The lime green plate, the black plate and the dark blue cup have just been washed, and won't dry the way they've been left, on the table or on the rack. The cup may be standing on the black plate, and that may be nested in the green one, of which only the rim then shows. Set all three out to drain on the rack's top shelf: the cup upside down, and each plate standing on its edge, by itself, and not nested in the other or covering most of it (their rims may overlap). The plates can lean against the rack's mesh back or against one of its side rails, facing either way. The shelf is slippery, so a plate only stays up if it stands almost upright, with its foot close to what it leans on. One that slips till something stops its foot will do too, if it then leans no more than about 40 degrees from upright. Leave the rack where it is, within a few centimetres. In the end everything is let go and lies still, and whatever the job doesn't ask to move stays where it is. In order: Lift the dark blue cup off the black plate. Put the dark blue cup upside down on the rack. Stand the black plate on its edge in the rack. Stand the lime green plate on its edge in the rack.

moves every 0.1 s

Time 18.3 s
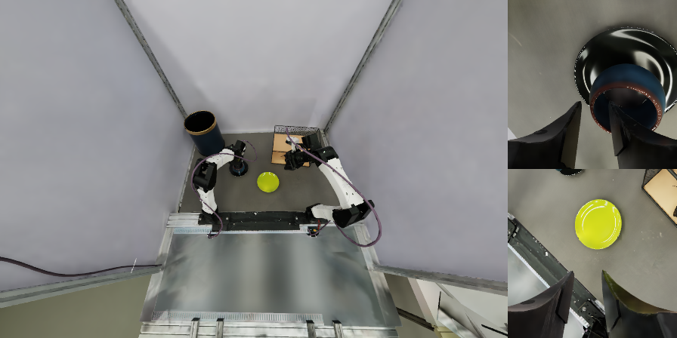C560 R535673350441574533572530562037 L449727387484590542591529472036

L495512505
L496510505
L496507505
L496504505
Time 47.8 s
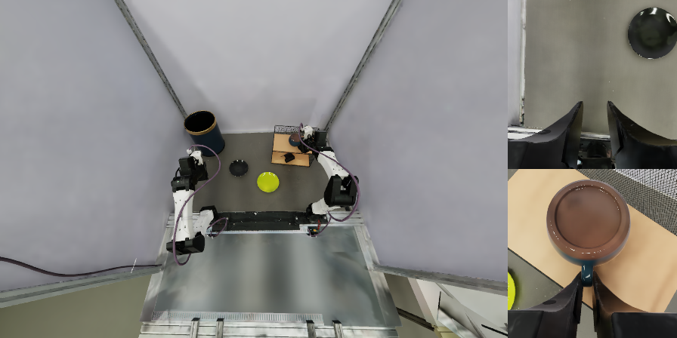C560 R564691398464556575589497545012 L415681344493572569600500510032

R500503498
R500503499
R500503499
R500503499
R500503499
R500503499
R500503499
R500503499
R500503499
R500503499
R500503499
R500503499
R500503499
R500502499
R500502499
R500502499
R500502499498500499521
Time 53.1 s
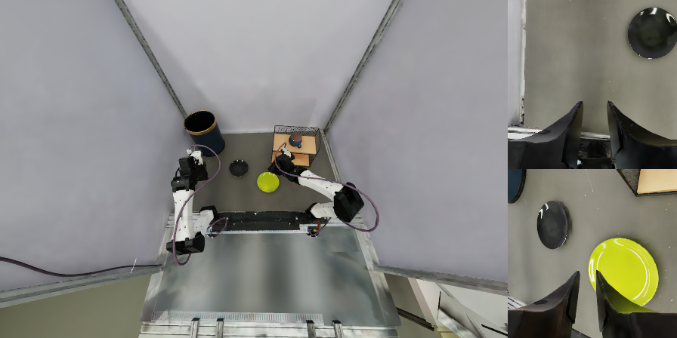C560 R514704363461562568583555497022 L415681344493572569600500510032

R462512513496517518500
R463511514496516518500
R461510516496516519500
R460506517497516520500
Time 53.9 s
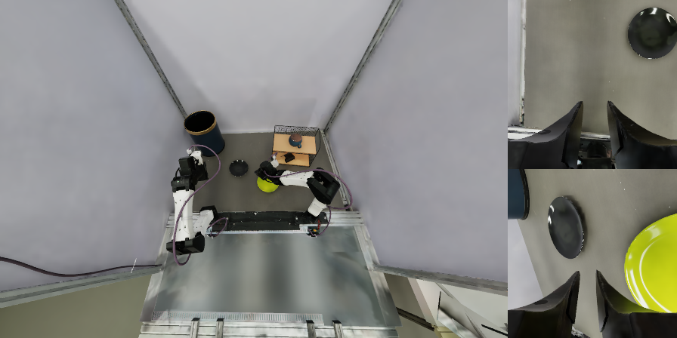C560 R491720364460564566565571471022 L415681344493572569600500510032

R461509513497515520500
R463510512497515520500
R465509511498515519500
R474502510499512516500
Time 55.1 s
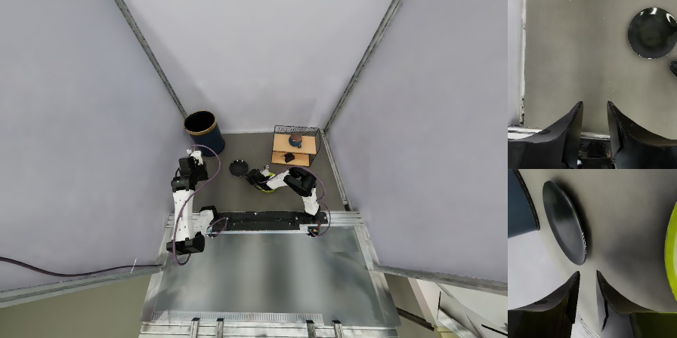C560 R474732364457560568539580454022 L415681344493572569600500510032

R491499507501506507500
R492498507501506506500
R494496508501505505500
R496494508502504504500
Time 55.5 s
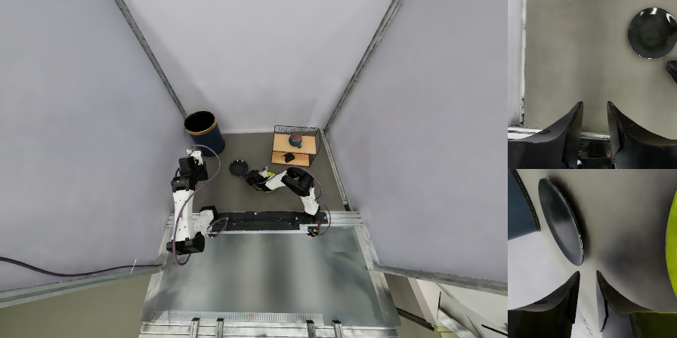C560 R472734363457560568535580452022 L415681344493572569600500510032

R497493508502504504500
R498494507502504503500
R498495507502504503500
R498496506502503503500
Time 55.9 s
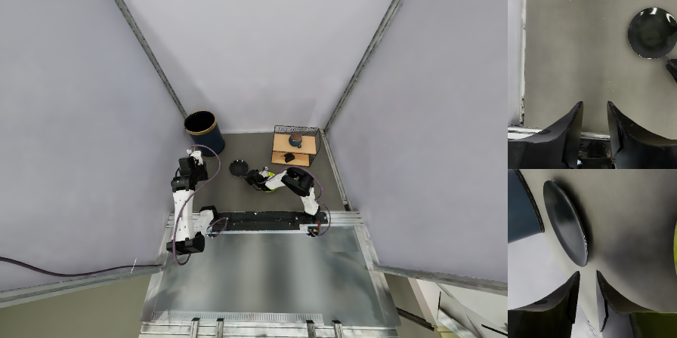C560 R471733364457558569532581452022 L415681344493572569600500510032

R499497504
R500499502
hold
hold
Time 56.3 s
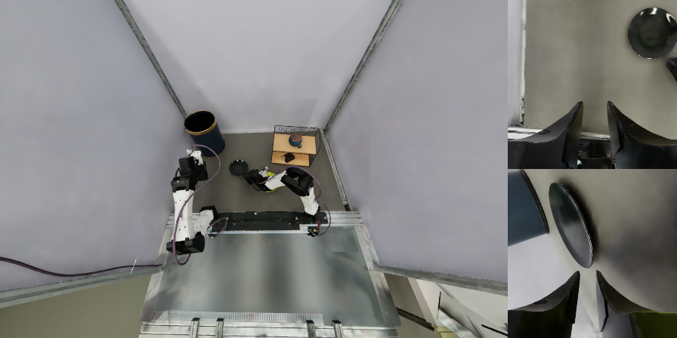C560 R471732365457556571530583452022 L415681344493572569600500510032

hold
R501502499
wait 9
R496508502499500498500
R493514503
R493514504498500498500
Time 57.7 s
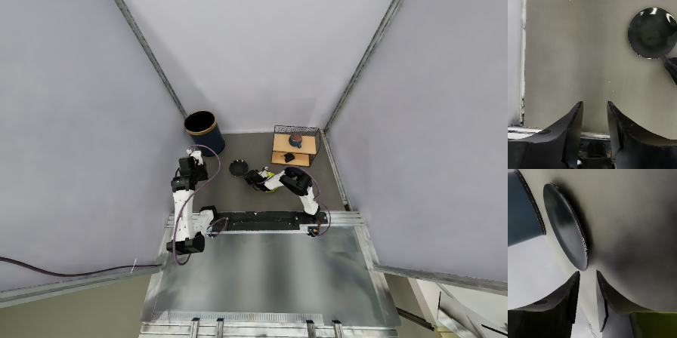C560 R470736366458558570532581451022 L415681344493572569600500510032

R493507505
R493499506
R492499509
R493501510500500500500
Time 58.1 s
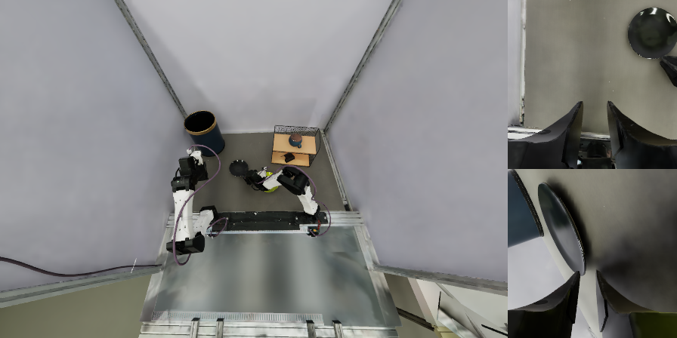C560 R468737367458558570531582451022 L415681344493572569600500510032

R494502512
R495501511500501500500
R495501511
R496502511
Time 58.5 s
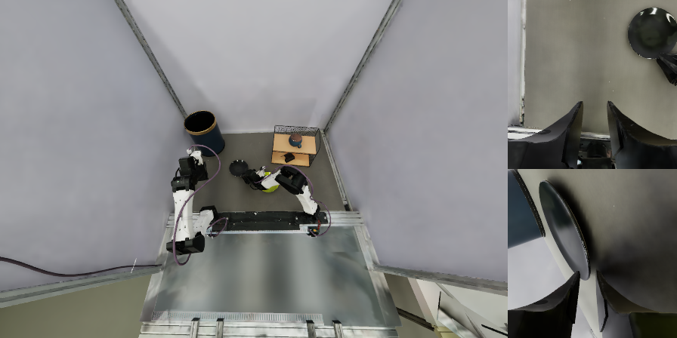C560 R466737369458557571530582452022 L415681344493572569600500510032

R497502512500501500500
R499502510
R500502507
R501503505
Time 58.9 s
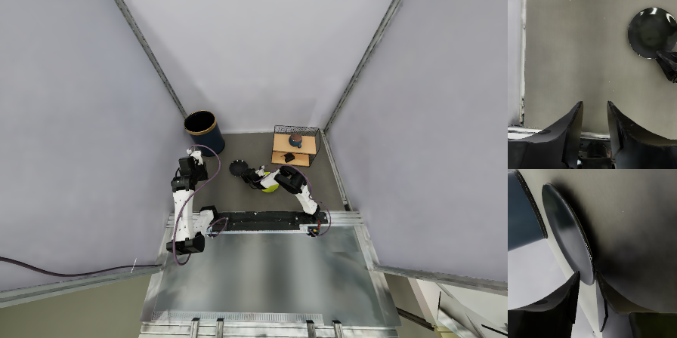C560 R465737370458556571529583452022 L415681344493572569600500510032

R502502504
R502502504
R502503504
R502502504
R502502502
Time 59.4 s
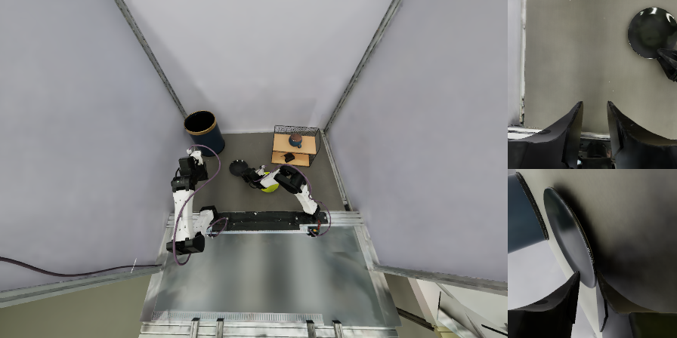C560 R465737372458556572528583452022 L415681344493572569600500510032

R501502500
R501502499
R501502499
R501502499
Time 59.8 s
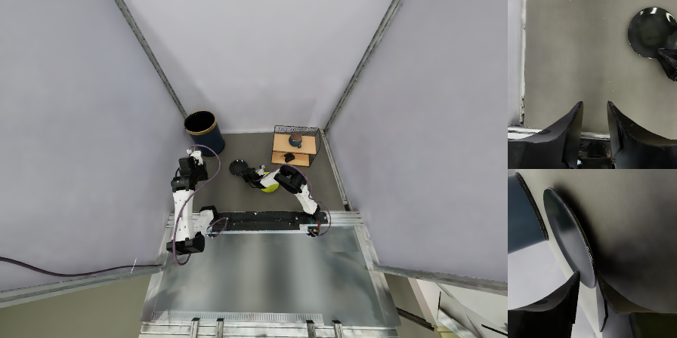C560 R465737372458556571528583452022 L415681344493572569600500510032

R501502499
R501502498
R501502498
R501502499
R501502499
R501502499
R501502499
R501502499
R501502499
R501502499
R501502499
R501502499
R501502499
R501502499
R501504498499500499478
R502505497499500498478
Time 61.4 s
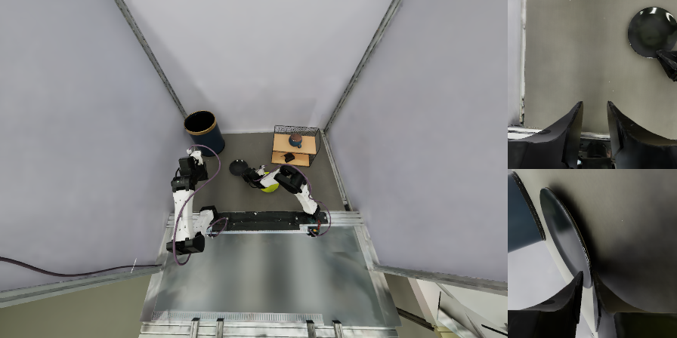C560 R465738372459557571530582451010 L415681344493572569600500510032

R501502498500500500487
R500501499500500500495
R500500499500500500495
R500500499500500500495
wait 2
R501485496506499504495
R502470494512499507495
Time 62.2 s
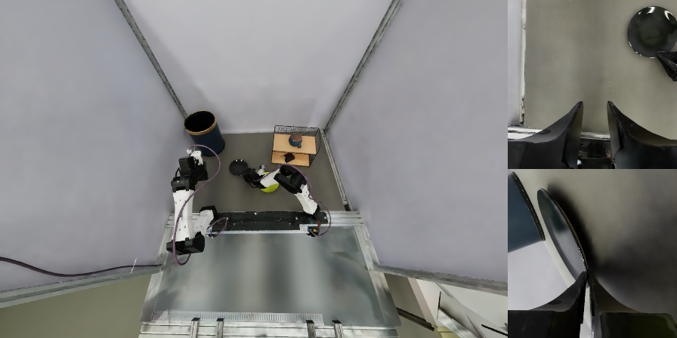C560 R466738371458557571530582452006 L415681344493572569600500510032

R509454492516498506495
R514438493518499502496
R521424494518500495500
R526412496519501491500
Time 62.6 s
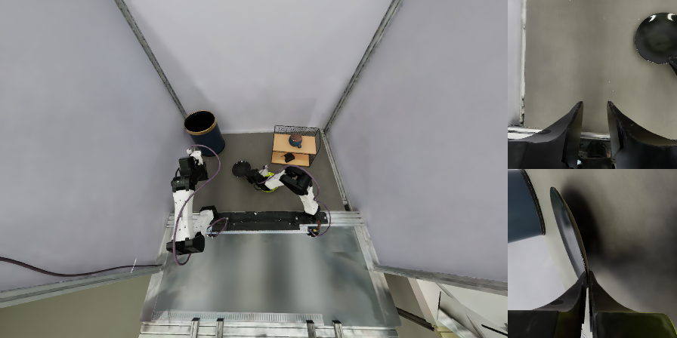C560 R473732367460555573539583460003 L415681344493572569600500510032

R517420502517502496500
R522416503517504496498
R527420502516504493498
R538421497515505488498
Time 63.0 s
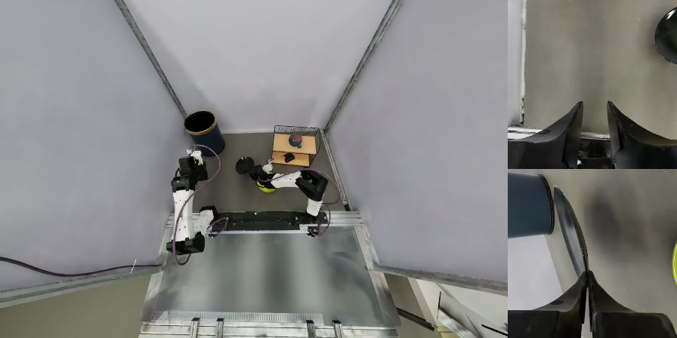C560 R482716366466554577552579468003 L415681344493572569600500510032

R528430499514505493498
R530427500514505493498
R533428500514505491498
R540422499514505488498
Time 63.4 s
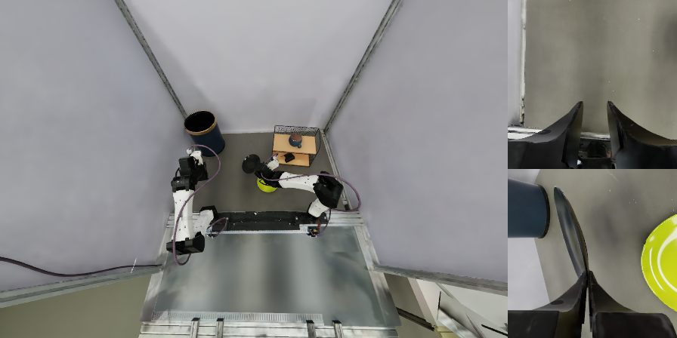C560 R493705362475555579566569472003 L415681344493572569600500510032

R527424503515506495498
R529417505517506496498
R534420505516507494498
R544420502515507489498
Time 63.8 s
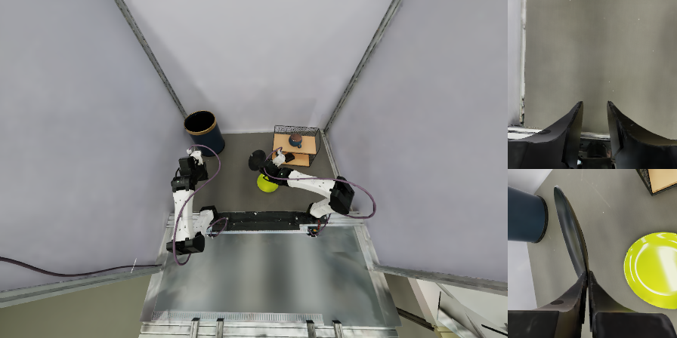C560 R503691361483553583576560477003 L415681344493572569600500510032

R534428503515507494498
R538425504516508494498
R544428505515509492498
R553425504515509488498
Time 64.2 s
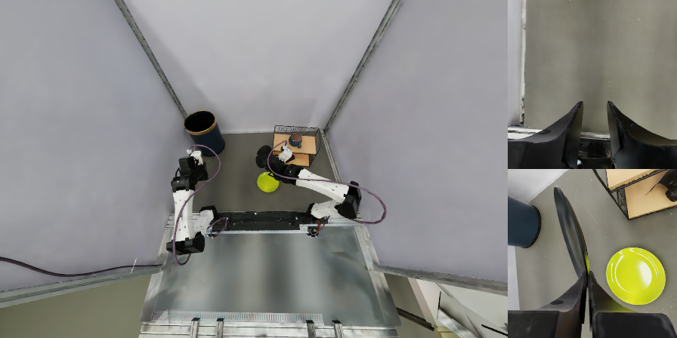C560 R512680360491551586584550479003 L415681344493572569600500510032

R542432505514509494498
R548431506515510493498
R552433506514510490498
R561432508513511486498
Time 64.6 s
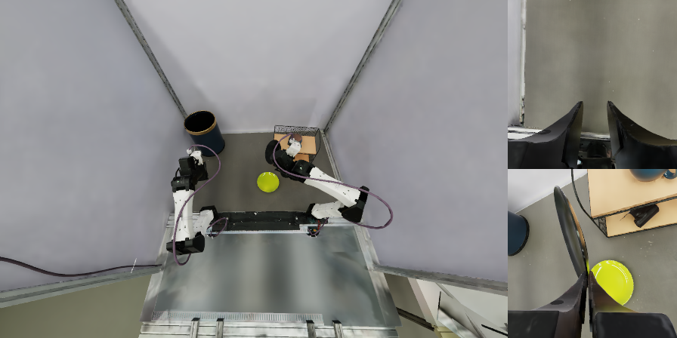C560 R526666359502547588592535480003 L415681344493572569600500510032

R549440507513510492498
R553439507514510491498
R550447507512510491498
R552449510511510489498
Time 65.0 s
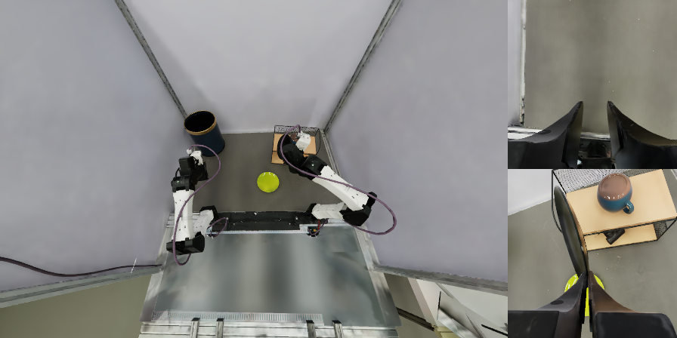C560 R540657361513544589595519477003 L415681344493572569600500510032

R553449511512511490498
R552454513511511490498
R551458514510510491498
R549460516510510491498
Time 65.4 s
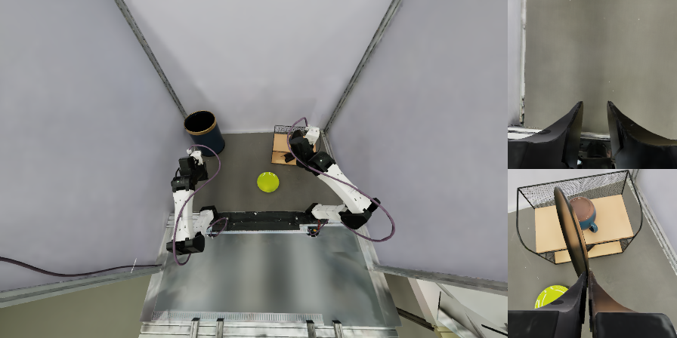C560 R554652364526542587595504470003 L415681344493572569600500510032

R544468520508509493498
R537474524507507495498
R533478529507506496498
R526487534506505497498
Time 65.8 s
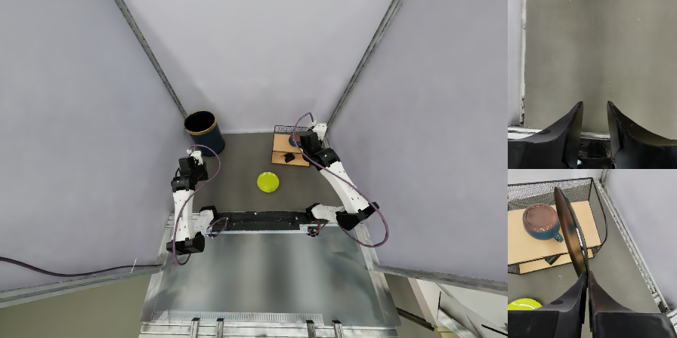C560 R571653368542544580591485461003 L415681344493572569600500510032

R519494538505504498498
R515497539505504500498
R508494533508503501498
R505492530509503502498
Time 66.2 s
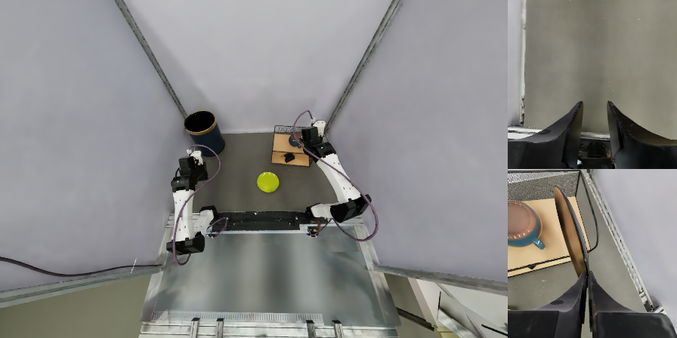C560 R577660376547549573588474460003 L415681344493572569600500510032

R503489527511502503498
R503489526512503504498
R504489525512504504498
R502488523512504504498
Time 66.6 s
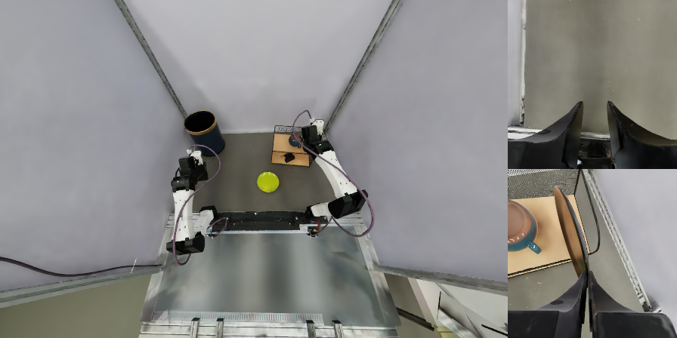C560 R579663379548552571588472461003 L415681344493572569600500510032

R501486521512503504498
R501485521513503504498
R501483520514503504498
R501482521514503503498
